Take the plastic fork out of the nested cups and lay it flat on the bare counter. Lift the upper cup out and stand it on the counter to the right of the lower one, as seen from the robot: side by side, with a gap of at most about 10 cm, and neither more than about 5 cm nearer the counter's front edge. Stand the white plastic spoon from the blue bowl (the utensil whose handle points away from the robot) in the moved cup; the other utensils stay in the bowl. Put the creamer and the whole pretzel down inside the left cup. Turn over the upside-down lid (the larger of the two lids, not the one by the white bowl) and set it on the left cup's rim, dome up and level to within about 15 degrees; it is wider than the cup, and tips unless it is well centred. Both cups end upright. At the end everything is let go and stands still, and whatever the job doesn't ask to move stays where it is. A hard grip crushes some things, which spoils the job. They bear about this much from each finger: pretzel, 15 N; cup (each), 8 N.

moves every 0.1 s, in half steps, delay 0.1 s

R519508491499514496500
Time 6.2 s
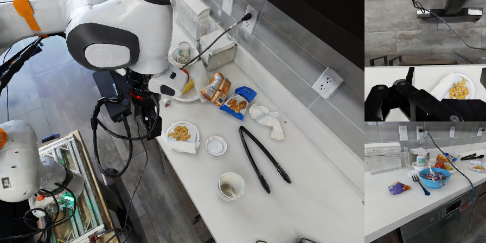C559 R471635321484597482453508588088e368572299

R537516482499526491500
R568530469496548484490
R593542457494564479490
R608548449493574477487
R615550447493578477495
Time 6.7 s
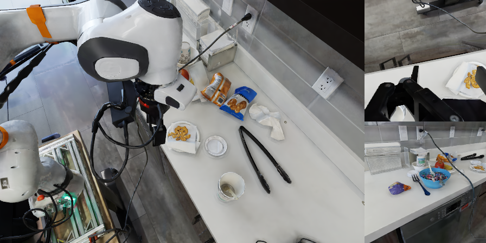C559 R480641316488598485480512597077e372572300

R617548446493580477490
R619544447491580474494
R621542447491580474489
R621540447491580474494
R621540447491580474490
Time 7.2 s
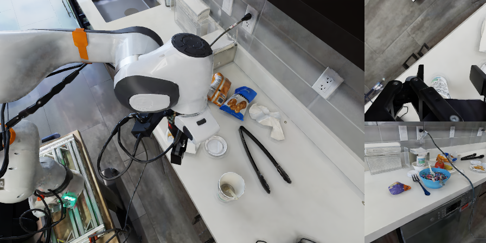C559 R500650307495599486531515594060e384573304

R621540445491580474495
R622542443491580476489
R622542443491580476494
R622542443489580476489
R624544444489580474495
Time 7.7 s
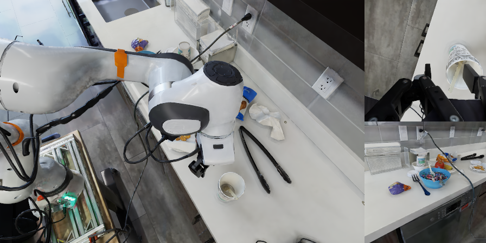C559 R519659298501598482575511566049e399576306

R617540446491574476487
R610536450492570479492
R593526457493558481494
R580520464493548483500
R558508476495530488500
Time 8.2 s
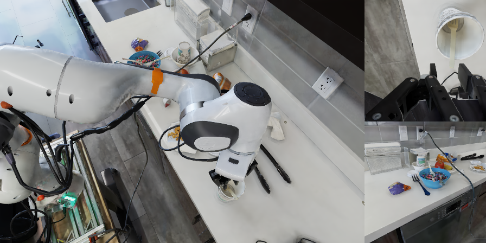C559 R536667290504597477596503529036e413581308

R538500485496516492500
R524494491497508495500
R515492492497504495500
R511492493
R509492492
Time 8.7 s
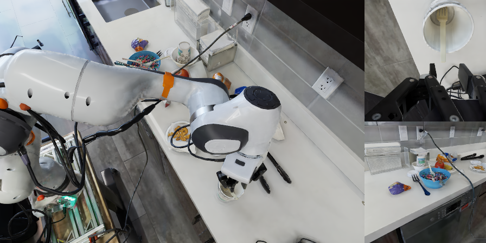C559 R540667289505597476597501523036e417584309

R506494494
R506498495
R503500497
hold
hold
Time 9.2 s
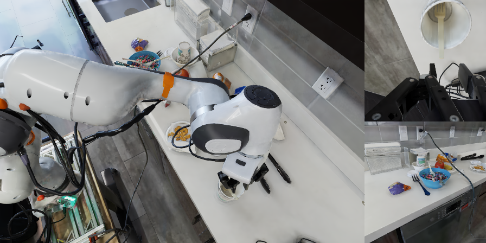C559 R540667288506597475597500523036e417584309

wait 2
R501514498496502499500
R502524494490504499500
R501538490484506497500
R500548492480506498500
R497552495480506498500
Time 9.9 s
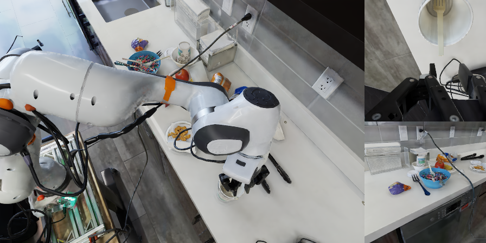C559 R542670285506594468598500520036e419585310

R497550495480506496500
R496548492480508496500
R495546490478508495500
R495542490480506496500
R494538492482506497500
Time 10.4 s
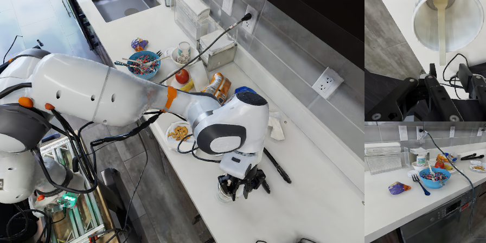C559 R543680283507589455599500515036e422587312

R493526496488504498500
R492512498494502498500
R494502500
R491498501
R491498501
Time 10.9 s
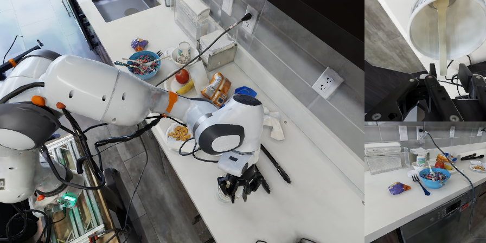C559 R543683283507587451599500514036e424589314

R491498503
R491498503
R491498503
R491496501
R494496500
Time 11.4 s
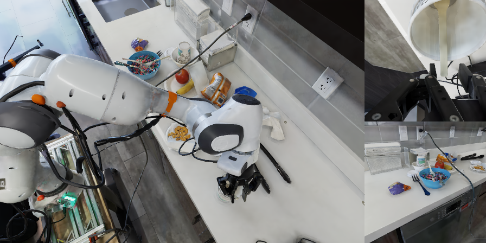C559 R543683283507586450599500514036e424588314

R494494500
R496496501
hold
hold
hold
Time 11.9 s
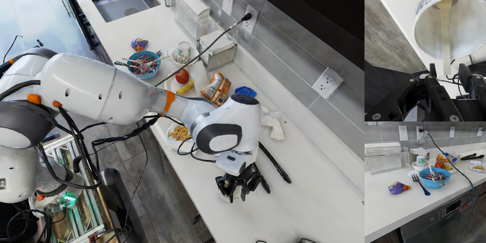C559 R542683283507587451599500514036e423588314

R502502501500500500463
R502502501500500500463
R502500501500500500467
R502500501500500500477
R502500501500500500487
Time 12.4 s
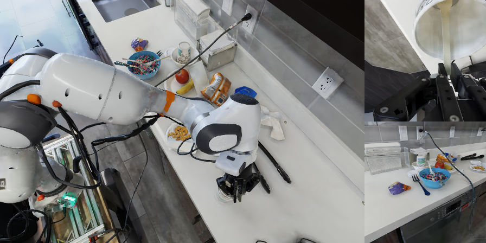C559 R542683283507587451599500514008e422587314

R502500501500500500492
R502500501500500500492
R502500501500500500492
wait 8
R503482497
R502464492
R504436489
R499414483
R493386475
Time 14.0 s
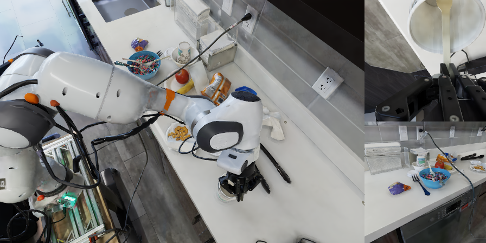C559 R544677283509586451599497514008e421587314

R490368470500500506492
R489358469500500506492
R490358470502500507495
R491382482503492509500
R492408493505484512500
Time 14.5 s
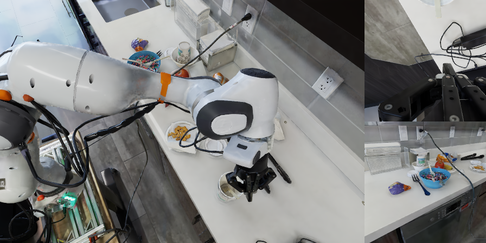C559 R544651278510585449599497514000e417584312

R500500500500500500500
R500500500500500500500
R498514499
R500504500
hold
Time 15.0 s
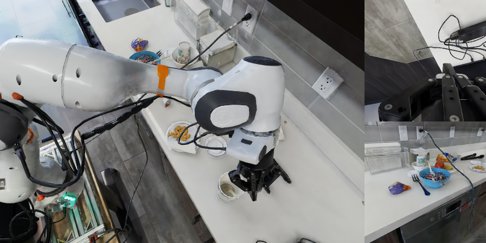C559 R544647278511585449599497516000e416583311

hold
R500520508506498502514
R497538516509496505507
R494576534520494508520
R489606549530492511510
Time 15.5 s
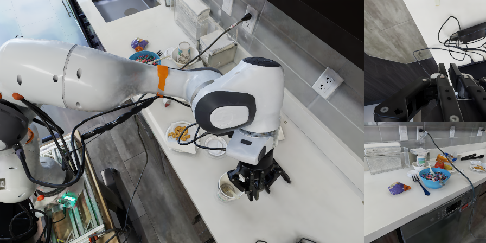C559 R544650279511587451599497516010e417583311

R489614551534490513526
R488608545532490512516
R492582533526492510513
R494560525521494506506
R497536516513494504500
